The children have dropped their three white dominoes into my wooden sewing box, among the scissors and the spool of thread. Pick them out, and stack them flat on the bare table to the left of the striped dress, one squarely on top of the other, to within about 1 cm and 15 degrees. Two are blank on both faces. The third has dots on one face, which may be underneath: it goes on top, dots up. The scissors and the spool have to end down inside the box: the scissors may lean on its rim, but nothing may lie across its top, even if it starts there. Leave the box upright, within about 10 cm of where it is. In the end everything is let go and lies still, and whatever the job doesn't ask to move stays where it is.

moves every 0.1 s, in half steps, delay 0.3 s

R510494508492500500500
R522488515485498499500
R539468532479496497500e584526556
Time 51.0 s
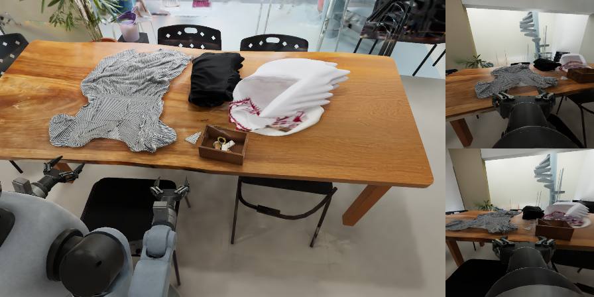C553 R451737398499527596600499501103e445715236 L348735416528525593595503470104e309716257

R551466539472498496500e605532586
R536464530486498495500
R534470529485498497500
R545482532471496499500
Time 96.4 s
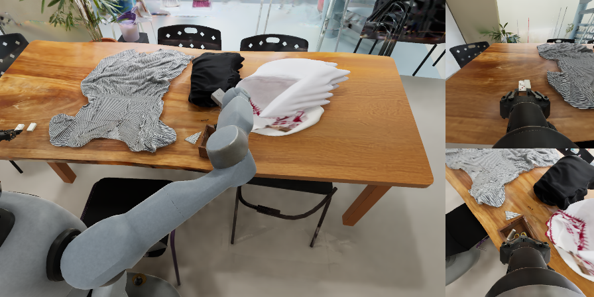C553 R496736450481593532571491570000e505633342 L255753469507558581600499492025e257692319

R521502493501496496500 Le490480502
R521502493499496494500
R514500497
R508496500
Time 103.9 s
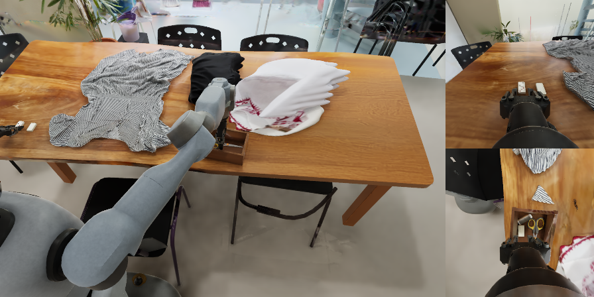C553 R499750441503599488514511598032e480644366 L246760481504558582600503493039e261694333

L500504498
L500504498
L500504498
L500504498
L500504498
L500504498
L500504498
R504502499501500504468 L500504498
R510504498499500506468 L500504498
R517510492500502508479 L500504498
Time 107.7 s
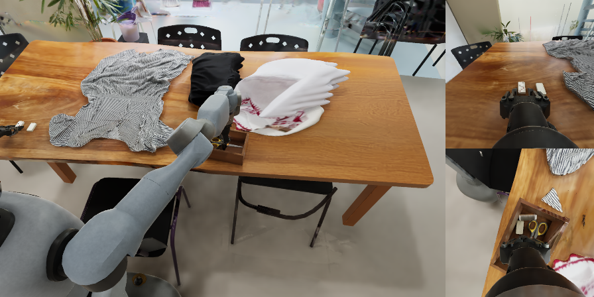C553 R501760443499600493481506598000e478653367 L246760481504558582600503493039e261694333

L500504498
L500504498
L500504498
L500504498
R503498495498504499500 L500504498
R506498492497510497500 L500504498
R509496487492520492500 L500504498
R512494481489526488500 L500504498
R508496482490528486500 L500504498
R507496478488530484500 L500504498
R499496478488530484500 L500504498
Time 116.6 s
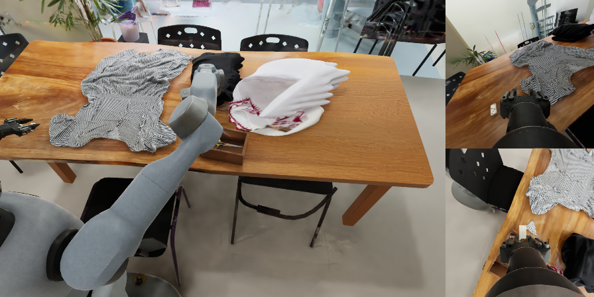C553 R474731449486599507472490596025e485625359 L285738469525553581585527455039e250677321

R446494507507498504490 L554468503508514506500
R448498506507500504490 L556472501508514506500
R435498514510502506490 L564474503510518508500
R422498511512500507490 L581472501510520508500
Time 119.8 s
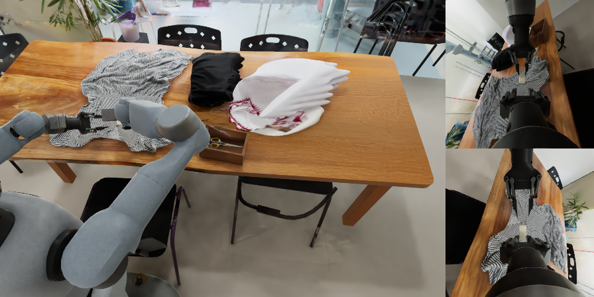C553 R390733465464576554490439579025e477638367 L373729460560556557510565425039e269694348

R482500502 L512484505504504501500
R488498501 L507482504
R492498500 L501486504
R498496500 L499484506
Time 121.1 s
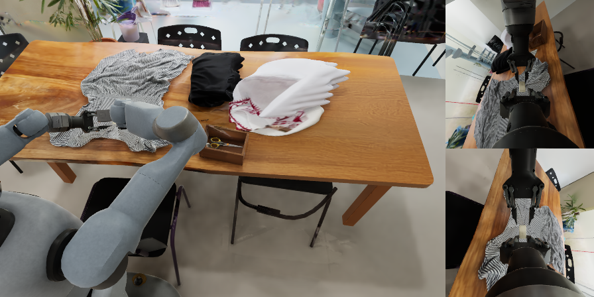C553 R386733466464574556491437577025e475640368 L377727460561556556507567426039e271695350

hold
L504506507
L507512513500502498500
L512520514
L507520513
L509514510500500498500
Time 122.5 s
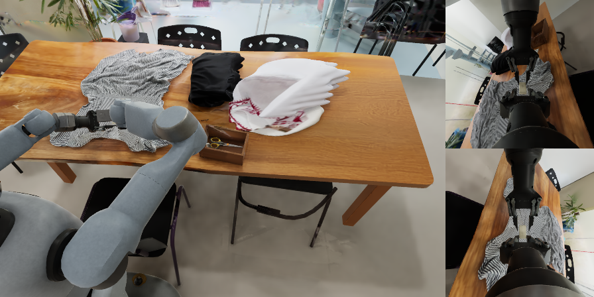C553 R385732466464574556491437577025e475640368 L380732465563555555507567426039e275697353

L500502500500500500489
L500502500500500500489
L500502500500500500489
hold
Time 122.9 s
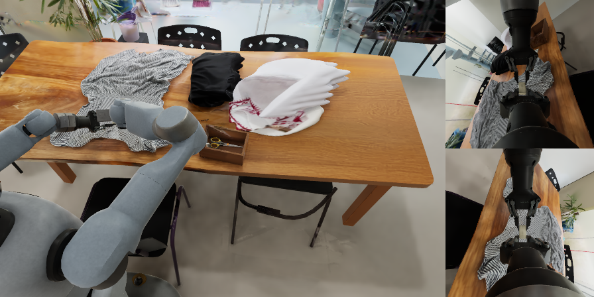C553 R385732466464574557491437577025e475640368 L381732465563555555507567426025e275698353

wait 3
R500502500500500502515
R500500500500500502515
R502500500500500500512
R503496503
R509486494 L482492492498498499490
R514478482 L463484484497494497490
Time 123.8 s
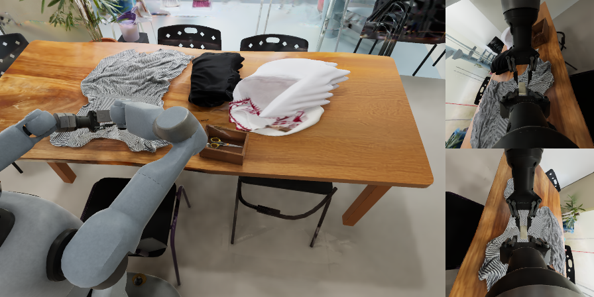C553 R385733466463574556491437577037e476640368 L380732465563555555507567426025e275698353

R519470467 L440488490496486493490
R520470456 L435496493493482489490
R516472457 L435504495494482491490
R515474453 L436502499495480489490
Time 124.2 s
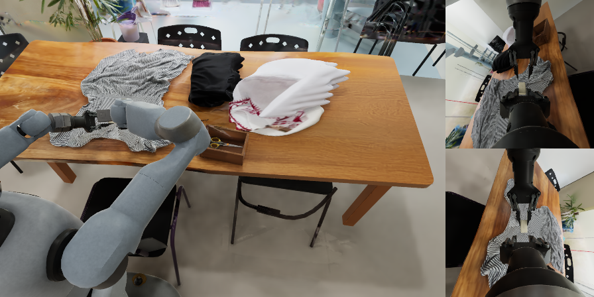C553 R387730463464574556491437577039e478638366 L375730464562554557512565425025e272696350

R518476446 L432506500493478487490
R518478448 L434508500491480490490
R515484459 L435504501493480489490
R513488468 L431504502493478487490
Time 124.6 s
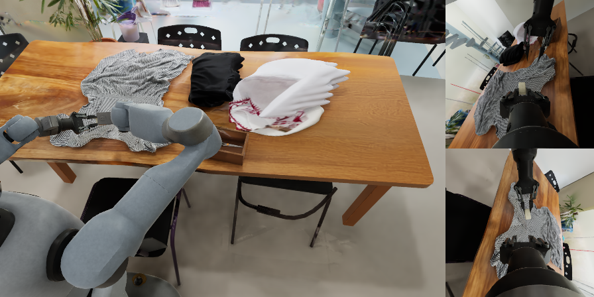C553 R392725454464574556491437577039e486634361 L362730464558551563528560425025e266695342

R510490475e511476485 L435508501493478489490e487502464
R504494485e500474492 L435506501493480489490e489504464
R501498496 L434506500493478487490
L433506502493478489490
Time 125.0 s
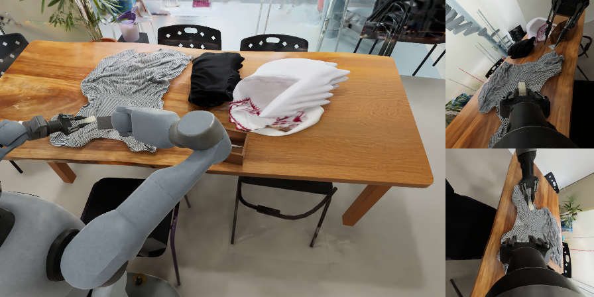C553 R395721447463574556491437577039e491632356 L347731465552550569545554428025e262694334

L436508499493480489490
L431506502493478489490
Re492480502 L433508502491480490490
Re490476500 L433510502493480489490
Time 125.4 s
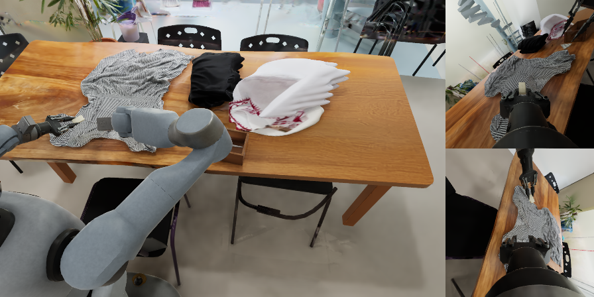C553 R395721445464574556491437577039e491629355 L334732465545549575560546434025e260694327

R502498501 L427510503493476487490
L435512501491478490490
L435512501493480489490
L431514502493478487490e494494483
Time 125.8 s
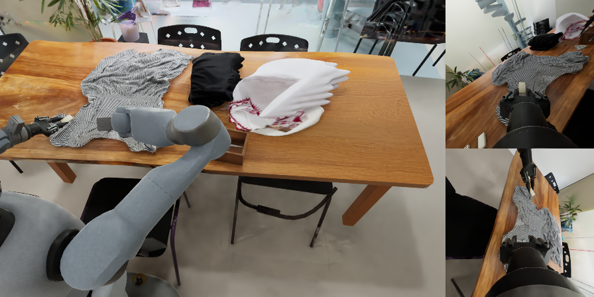C553 R395721446464574556491437577039e490627356 L320733466538549579573537442025e258694322

Re490478500 L435518501493478489490e493492487
Re488476501 L436516501493480489490
L432522500491478488490
L435520501493478489490
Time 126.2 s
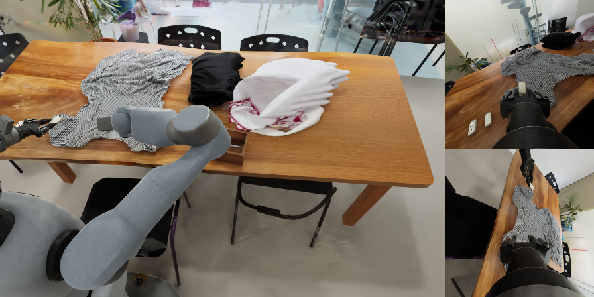C553 R395721445463574556491437577039e490626355 L307735467529550582584527453025e258694318

L438522501493480487490
L436526501492478485490e497496495
Re490482500 L436526501493478489490e494490499
Re488480501 L444526499494482491490
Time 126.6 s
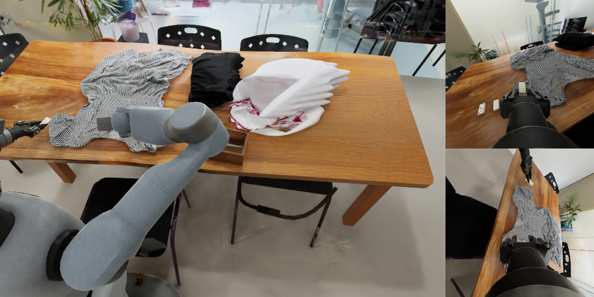C553 R395721446464574556491437577039e489624356 L294738467521552583592518466025e258695316

L451526500494484491490
L455522501494484493490
L465516500494488493490e493486504
L476508502497492495490e487478507
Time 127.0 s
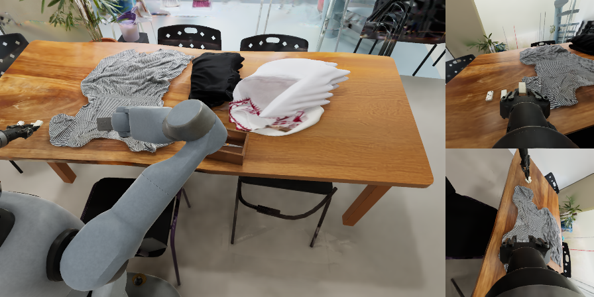C553 R395721446464574556491437577039e488622356 L282743467513554583597508479025e258695315

L476506504500492498490
Re490484500 L486510501499494496490
Re490482500 L488508501499496496490e491484506
L486502503499496496490e487476507
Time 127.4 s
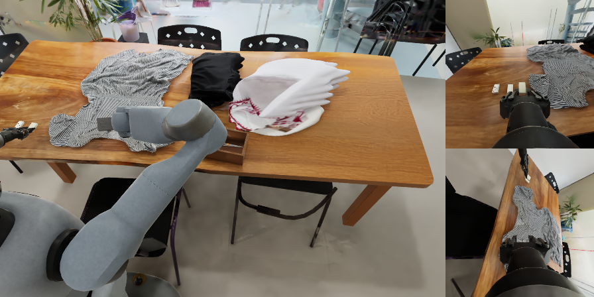C553 R395721445464574556491437577039e487621356 L275747467509556582599504487025e257694315

L486504501498496499490
L488506501498494499490
L490504502
Le493486504
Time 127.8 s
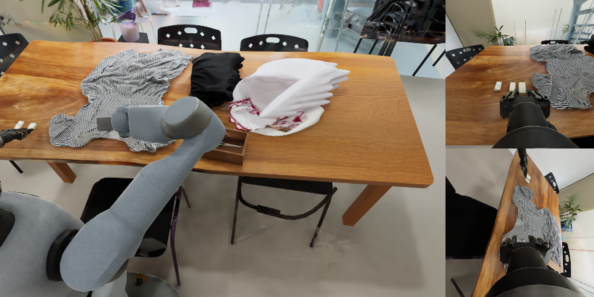C553 R395721446464574556491437577039e486620356 L272749467507557582600501491025e256692316

Le491484504
hold
hold
L500496502
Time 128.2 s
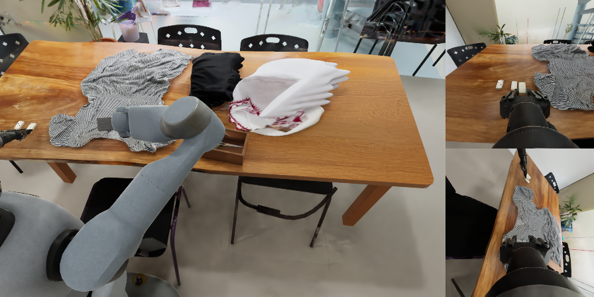C553 R395721445464574556491437577039e486620356 L270750467506557582600500493025e256691316

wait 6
L493504512500500498490
L485506524
L473512533499500496490
L474516535
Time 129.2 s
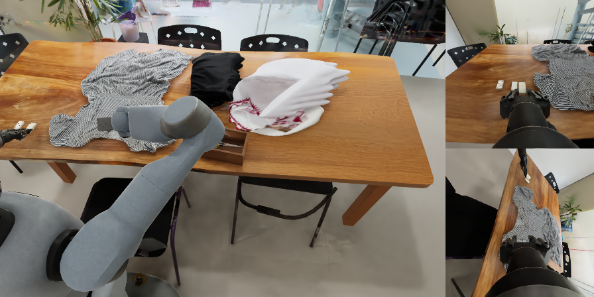C553 R395721445464574556491437577039e486619356 L270749468506557582600500493025e256690317

L471516532497498497490e505496536
L480512519e500490525
L483512514
L489514513
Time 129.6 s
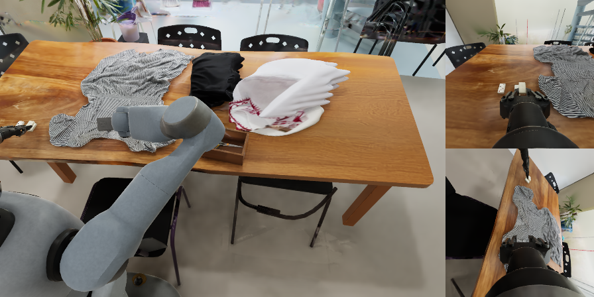C553 R395721445464574556491437577039e486619356 L267751475508557581600498492025e257692323

L492516510
L492514510
L494512510500500498490
L497510505e498492511
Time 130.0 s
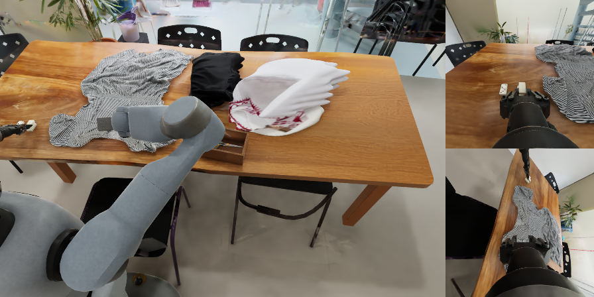C553 R395721445464574556491437577039e486619356 L264753478508558581600497492025e258691327

L496512501e498490507
L496514501
L498512500
L500506500500500498516
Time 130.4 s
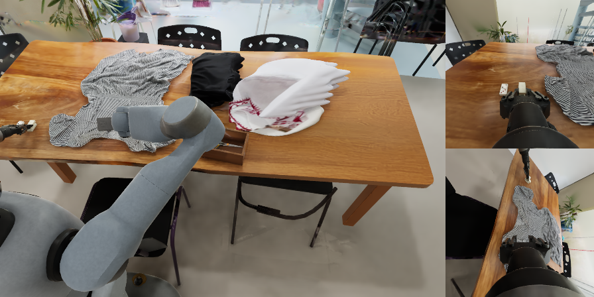C553 R395721445464574556491437577039e486619356 L263755479509558581600496492025e259692329

L500502500500500500516
L500502500500500500512
hold
hold
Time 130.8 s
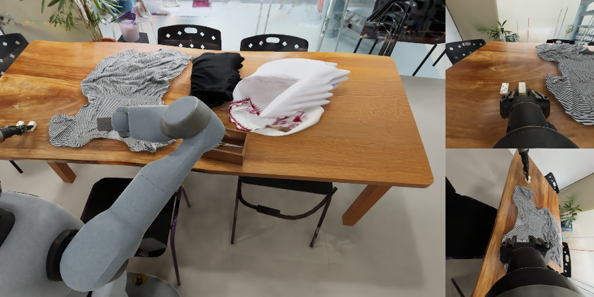C553 R395721445464574556491437577039e486619356 L262757479508558581600496493031e259691330

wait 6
L499488494
L497478488
L467476490497500503500
L443480493495498505500
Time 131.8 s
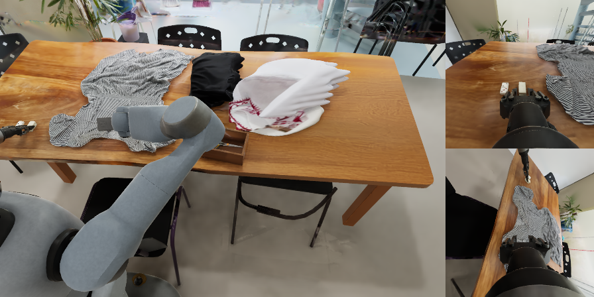C553 R395721445464574556491437577039e486619356 L262756479509558581600496493039e259691330

L452486497
L460500504497498503500
L459510508
L449510510497496503500
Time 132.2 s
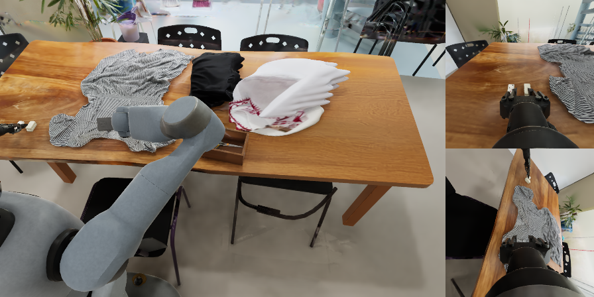C553 R395721445464574556491437577039e486619356 L256752478507559580600498493039e257688329

L463508507
L483514506e501494514
L489520507e503498514
L491520506
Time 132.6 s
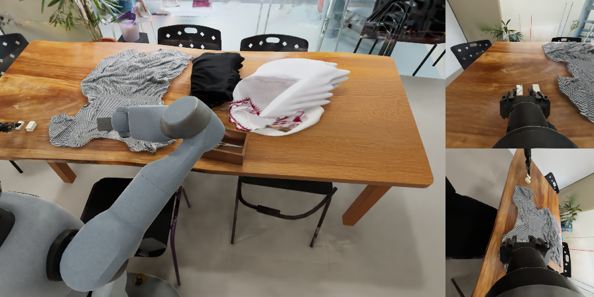C553 R395721445464574556491437577039e486619356 L248753480505561579600499494039e257687332

L493516506
L495514503
L497512503
L499512504
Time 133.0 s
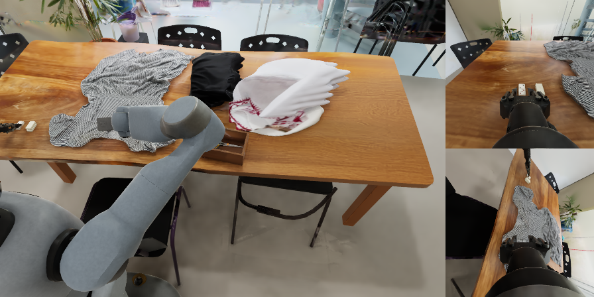C553 R395721445464574556491437577039e486619356 L246756481505561579600499494039e258687335

L501514506
L500510502499500502474
L498502500499500502474
L498498500500500500482
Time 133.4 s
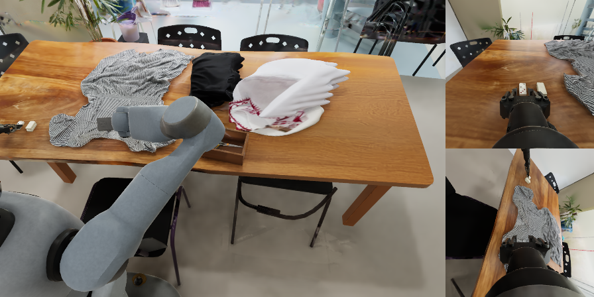C553 R395721445464574556491437577039e486619356 L246758482505561579600499495039e259689336

L498500499500500500489
L498500499500500500489
L498500499500500500489
hold
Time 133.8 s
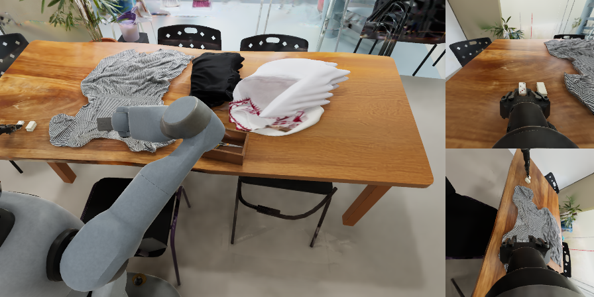C553 R395721445464574556491437577039e486619356 L246759483505561579600500494025e260689337

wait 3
L500484500
L502466500
L518450498
L538448495
L558468492
L560486492502504500490
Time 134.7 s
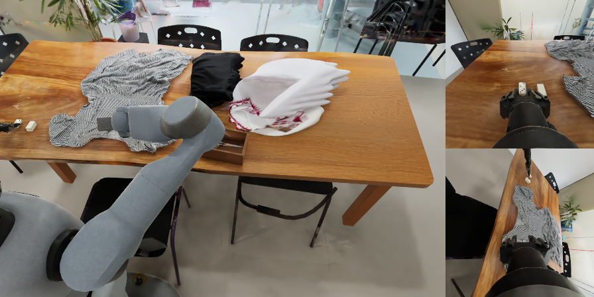C553 R395721445464574556491437577039e486619356 L245755482504561579600500495025e258687335

L553500491
L532498496
L526500498e495490497
L523508494501500498490e495490497
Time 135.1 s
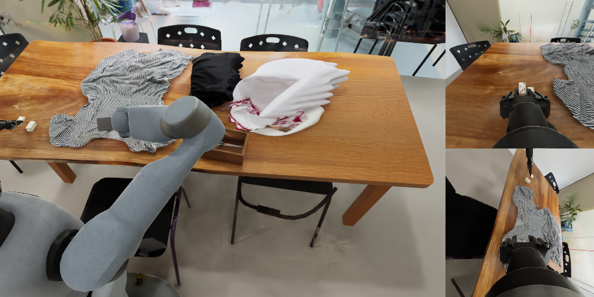C553 R395721445464574556491437577039e486619356 L254750480505561579600500494025e256685332

L522508497
L518506498
L516506498
L516506498
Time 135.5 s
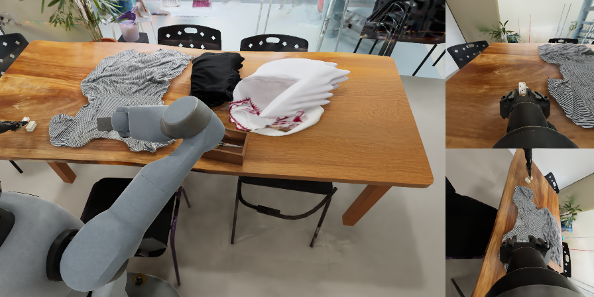C553 R395721445464574556491437577039e486619356 L259750480506560580600499494025e255684331

L510510500
L506512501
L504512499e499494504
L502506500500500500516e497492503
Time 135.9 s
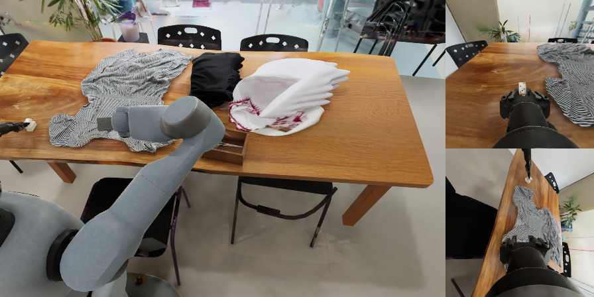C553 R395721445464574556491437577039e486619356 L262751479506560580600499494025e256685330

L499498502500500502516
L499496504502500500513
hold
hold
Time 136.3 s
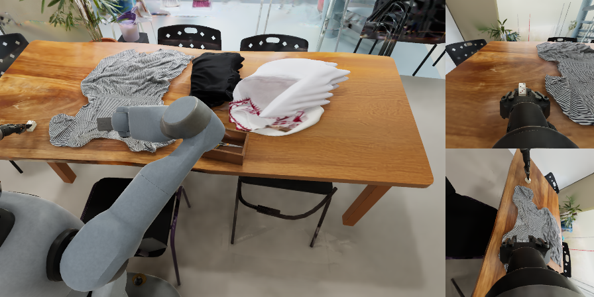C553 R395721445464574556491437577039e486619356 L263754479506560580600499494031e255685331

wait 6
L500488490
L497478480
L495454462
L497438447
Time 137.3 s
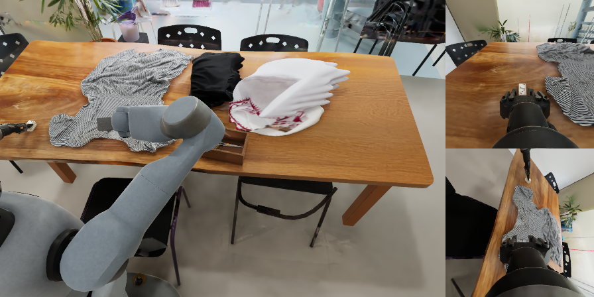C553 R395721445464574556491437577039e486619356 L262753479506560580600498494039e255683330

L501416444
L506412441
L509430453
L511456460495504505500
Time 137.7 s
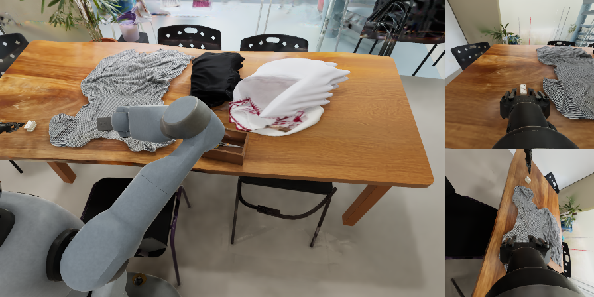C553 R395721445464574556491437577039e486619356 L260742471506559580600498495039e250670324

L507492471495504503500
L505504486
L502512493
L501504498
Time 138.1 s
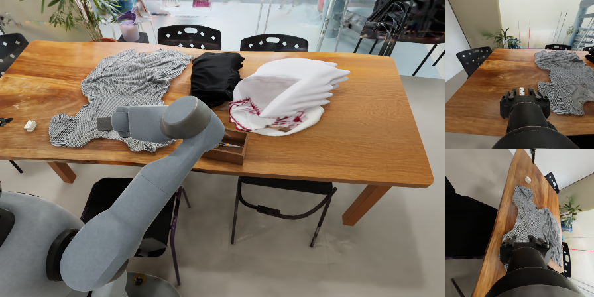C553 R395721445464574556491437577039e486619356 L260727464506559581600499494039e247639324

L501504498
L499504496
L500504498
hold
hold
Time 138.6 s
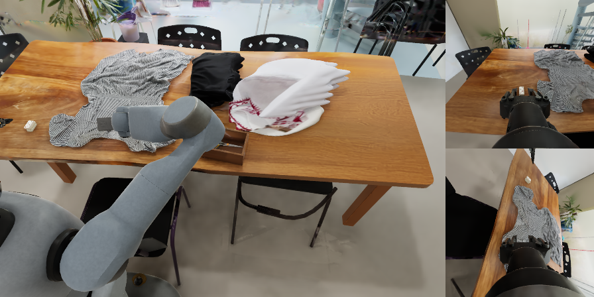C553 R395721445464574556491437577039e486619356 L261727463506559580600499493039e247636324

hold
hold
hold
hold
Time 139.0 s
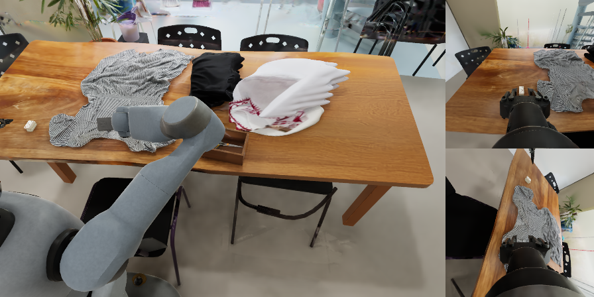C553 R395721445464574556491437577039e486619356 L261728462506560580600499493039e247636324

hold
hold
hold
hold
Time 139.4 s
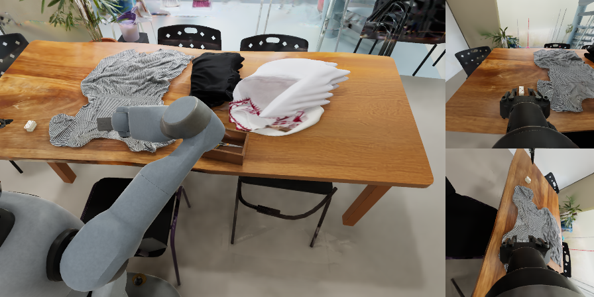C553 R395721445464574556491437577039e486619356 L261728462506560580600499493039e247636324

hold
hold
hold
hold
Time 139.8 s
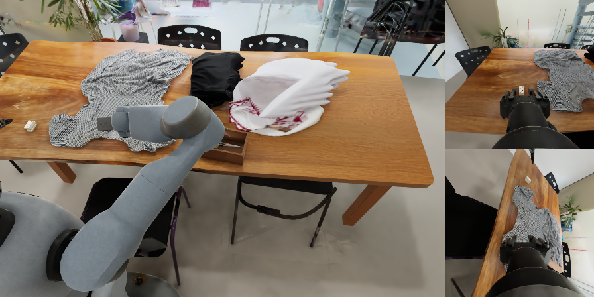C553 R395721445464574556491437577039e486619356 L261728462506560580600499493039e247636324

done
